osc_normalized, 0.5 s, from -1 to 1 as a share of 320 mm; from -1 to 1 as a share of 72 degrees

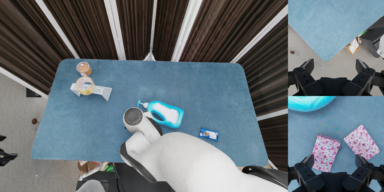R 350 32 53, 0 -1 -100, -91 -41 0, 85. L 221 501 315, 0 -1 -100, -65 -76 0, 85. Camera 240 -5 870, 36 1 -93, 5 -100 1

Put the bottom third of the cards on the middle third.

[-0.118, -0.090, -0.078, 0.002, 0.003, 0.403, -1.00, 0.000, 0.000, 0.000, 0.000, 0.000, 0.000, -1.00]
